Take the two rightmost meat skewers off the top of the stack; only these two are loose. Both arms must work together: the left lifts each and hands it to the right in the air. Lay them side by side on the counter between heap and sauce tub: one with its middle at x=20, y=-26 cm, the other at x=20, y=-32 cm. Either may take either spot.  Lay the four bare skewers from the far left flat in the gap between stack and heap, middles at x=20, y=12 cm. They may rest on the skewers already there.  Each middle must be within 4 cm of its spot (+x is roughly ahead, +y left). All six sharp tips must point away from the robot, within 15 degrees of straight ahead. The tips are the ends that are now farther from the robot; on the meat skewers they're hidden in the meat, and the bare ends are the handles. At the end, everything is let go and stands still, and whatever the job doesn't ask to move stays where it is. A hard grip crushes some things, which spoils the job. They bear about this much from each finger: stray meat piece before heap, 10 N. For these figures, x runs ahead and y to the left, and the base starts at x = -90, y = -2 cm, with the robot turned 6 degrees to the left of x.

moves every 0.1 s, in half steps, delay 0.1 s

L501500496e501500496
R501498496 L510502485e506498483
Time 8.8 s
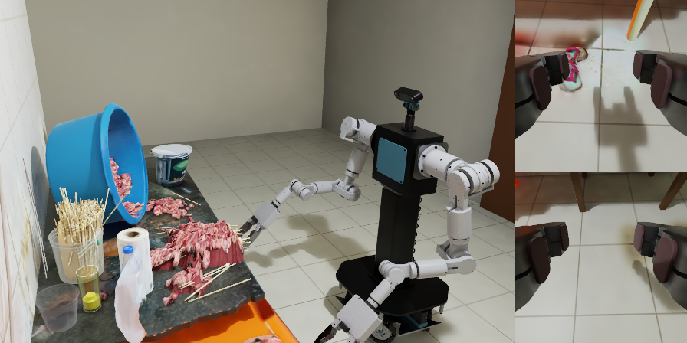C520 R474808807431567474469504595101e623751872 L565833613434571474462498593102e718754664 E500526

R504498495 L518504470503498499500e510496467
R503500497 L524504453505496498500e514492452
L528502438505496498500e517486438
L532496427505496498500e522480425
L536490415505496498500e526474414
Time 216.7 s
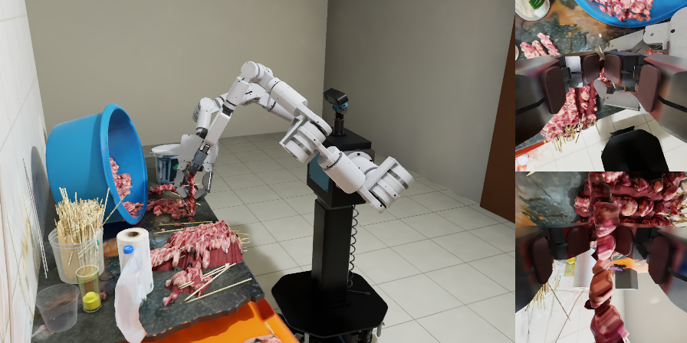C520 R434679660491571430599501488016e497596800 L436649660449586500502500600014e551598624 E500526

hold
hold
hold
R500500500500500500505
hold
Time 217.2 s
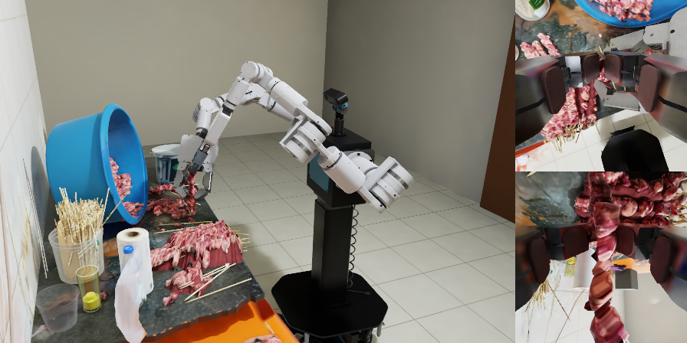C520 R434679660491570430599501488017e497596800 L436649660449586500502500600014e551598624 E500526

R500500500500500500506
hold
R502500501501500498506
hold
R498500499500500500507
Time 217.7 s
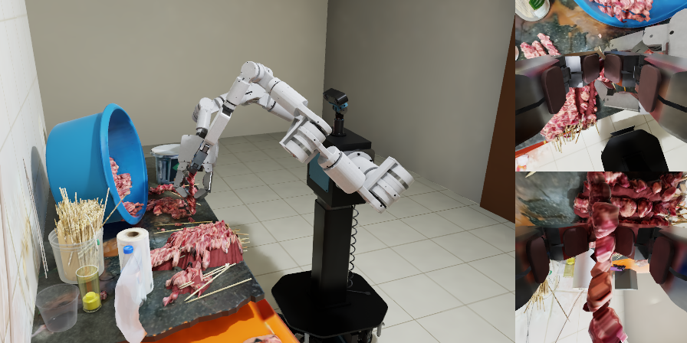C520 R434679660491570430599500488019e497596800 L436649660449586500502501600014e551598624 E500526

hold
R502500501500500500508
hold
hold
hold
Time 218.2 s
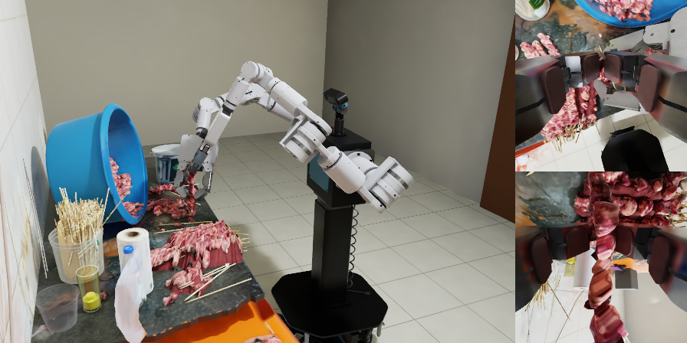C520 R434679660491571430599500488015e497596800 L436649660449586500502500600014e551598624 E500526

hold
R500500500500500500505
hold
R500502500500500500505
hold
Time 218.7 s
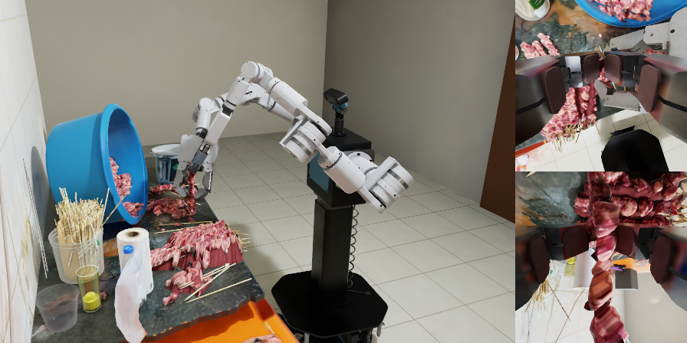C520 R434679660491570429599500488017e497596800 L436649660449586500502501600014e551598624 E500526

R500500500500500500506
hold
R499500502500500500507
hold
hold
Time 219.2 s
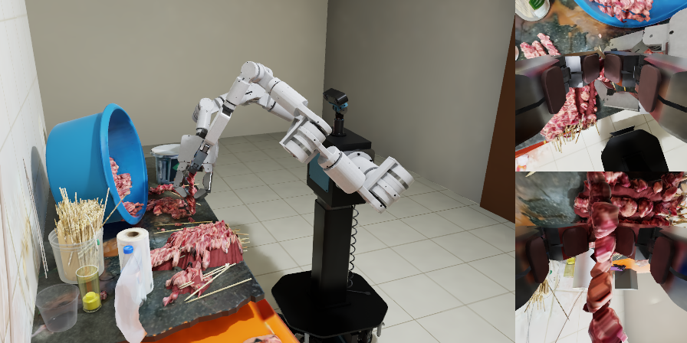C520 R434679660491570429599500488019e497596800 L436649660449586500502501600014e551598624 E500526

hold
hold
hold
hold
R502502501502500501505
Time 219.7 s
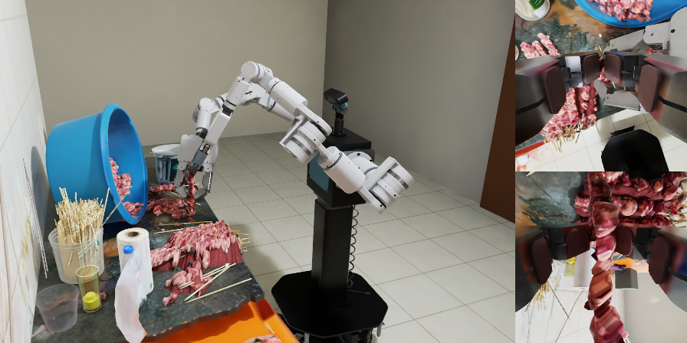C520 R434679660491570429599500488017e497596801 L436649660449586500502501600014e551598624 E500526

hold
R500500500500500500505
hold
R502500499500500500506 L500486500
R500498500 L500474500
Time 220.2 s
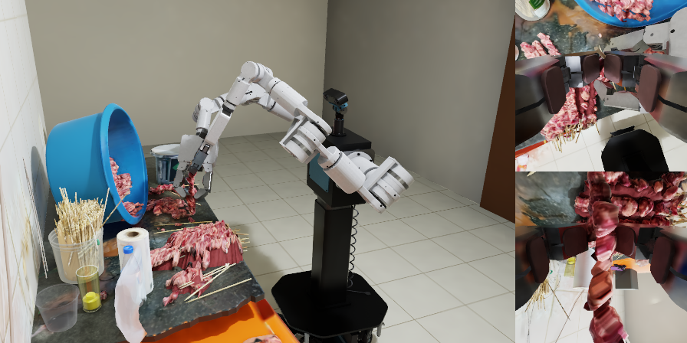C520 R434679660491570430599501488015e497596800 L436649660449586501502500600014e551598625 E500526

R500500500500500500508 L500484500
L500494500
hold
hold
hold
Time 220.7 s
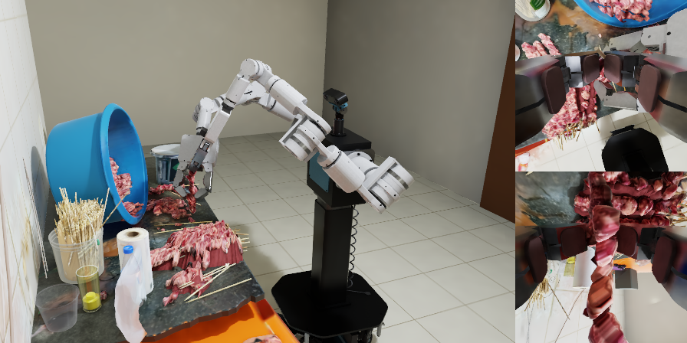C520 R434678659491570429599501488017e497596800 L436647661450586500502501600014e551597627 E500526

R500500500500500500506
hold
R500500500500500500508
hold
hold
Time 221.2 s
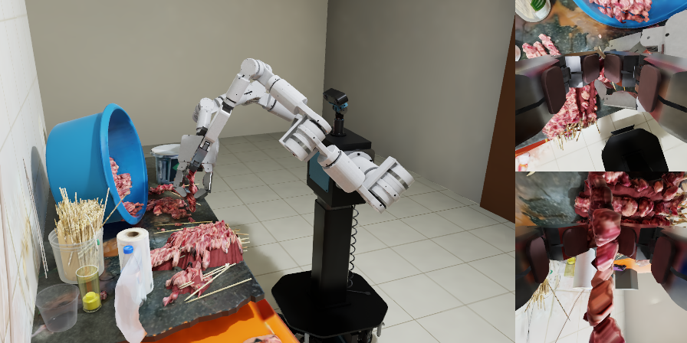C520 R434679659491570429599501488018e497596800 L436647661449586500502501600014e551597627 E500526

R500500500500500500505
hold
R499500502500500500508
hold
hold
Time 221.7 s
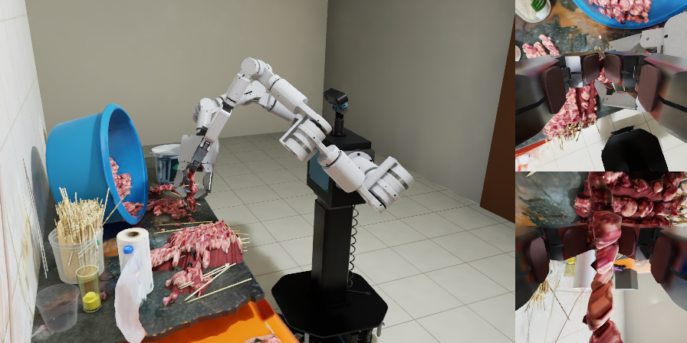C520 R434679660491570429599501488018e497596800 L436646661449586500502501600014e551597627 E500526

R500500500500500500505
hold
R500500500501500498508
hold
hold
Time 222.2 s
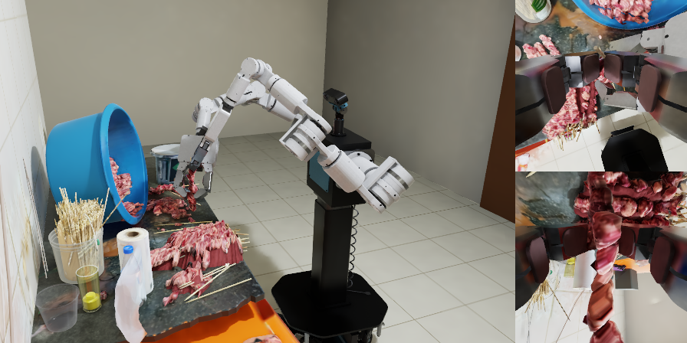C520 R434678660491570429599500488018e497596800 L436646660449586500502501600014e551597627 E500526

R502502501502500501505
hold
R500498500500500500508
hold
hold
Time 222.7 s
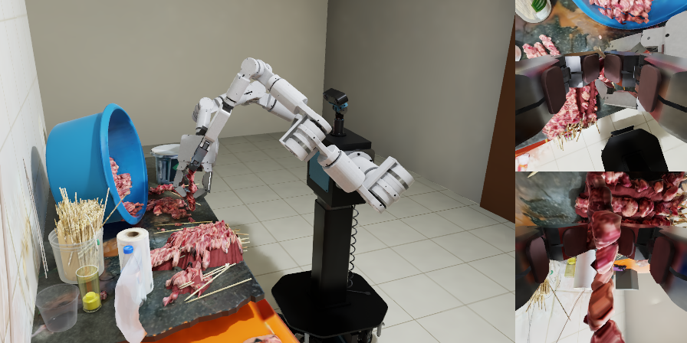C520 R434678660491570430599500488018e497596800 L436646660449586500502501600014e551597627 E500526

R502502501500500500505
hold
R500500500500500500508
hold
hold
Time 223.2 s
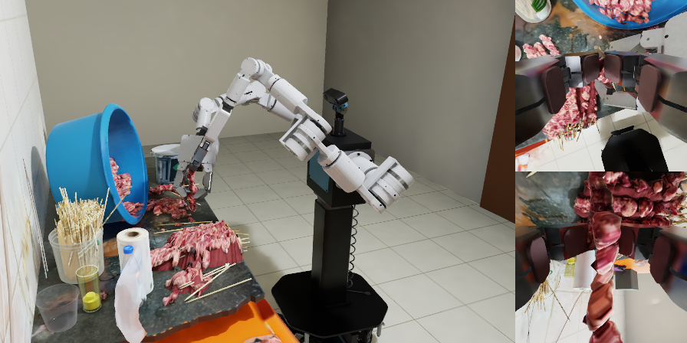C520 R434679660491571430599500488017e497596800 L436646660449586500502501600014e551597627 E500526

R502500501500500500505
hold
R500500500500500500509
hold
hold
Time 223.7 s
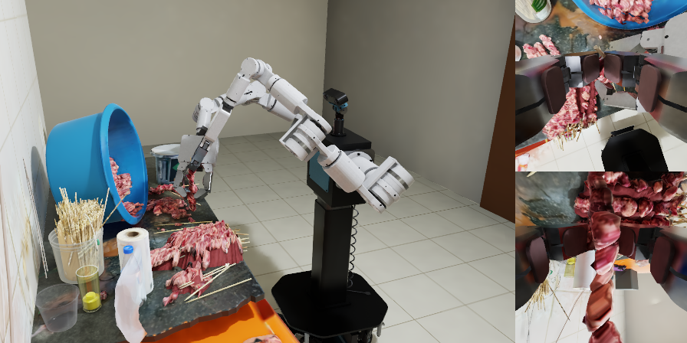C520 R434679660491570430599501488018e497596800 L436646660449586500502501600014e551597627 E500526

R500500500500500500505
hold
R500500500500500500508
hold
hold
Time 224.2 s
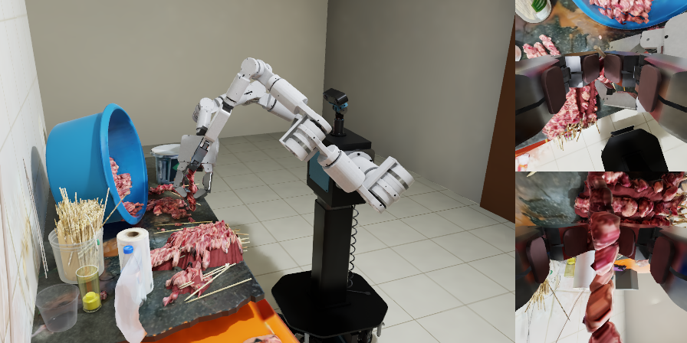C520 R434679660491570430599501488018e497596800 L436646660449586500502501600014e551597627 E500526

R500500500500500500505
hold
R499500502500500500508
hold
hold
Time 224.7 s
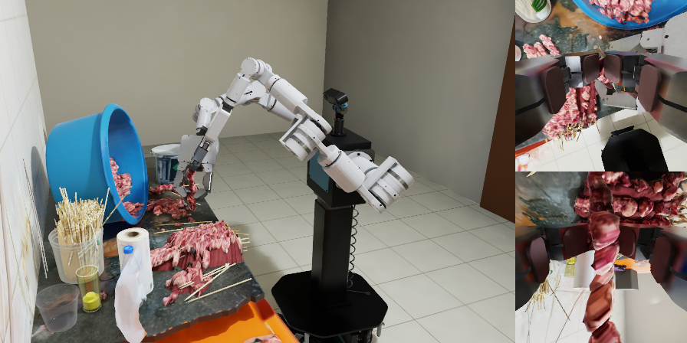C520 R434679660491570430599501488017e497596800 L436646660449586500502501600014e551597627 E500526

R502502501500500500505
hold
R500498500500500500509
hold
hold
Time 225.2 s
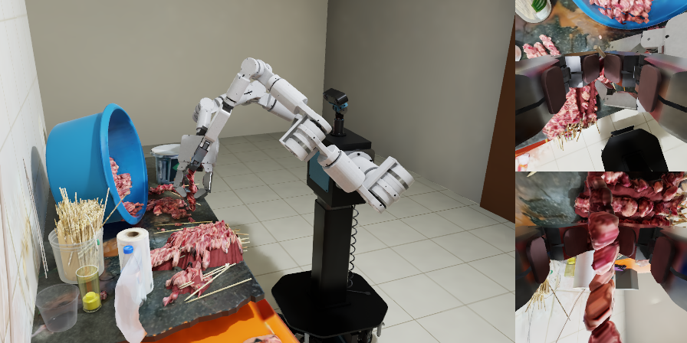C520 R434678660491570429599501488017e497596801 L436646660449586500502501600014e551597627 E500526

R499502502500500500506
hold
hold
hold
hold
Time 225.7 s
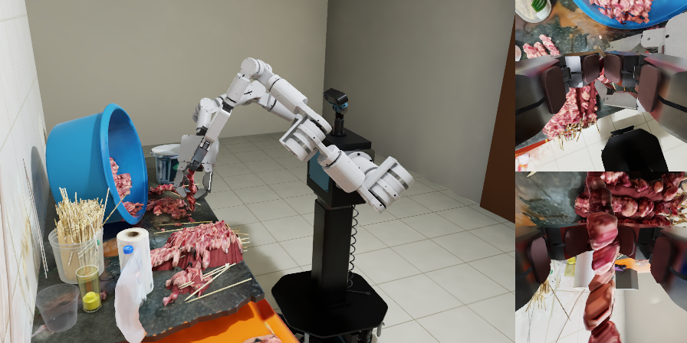C520 R434679660491570429599501488016e497596801 L436646660449586500502501600014e551597627 E500526

R500500500500500500506
hold
R500500500500500500505
hold
hold
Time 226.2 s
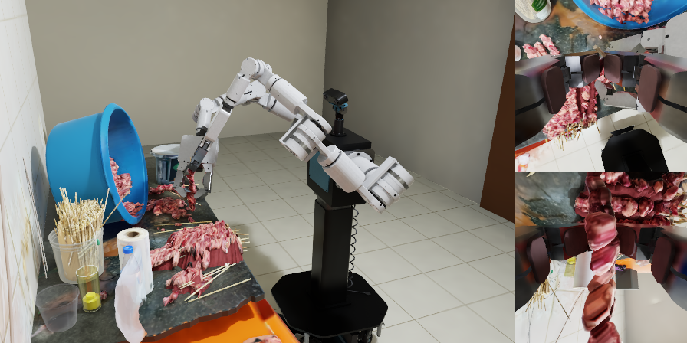C520 R434679660491570429599501488015e497596801 L436646660449586500502501600014e551597627 E500526

R500500500500500500507
hold
hold
R500500500502500501505
hold
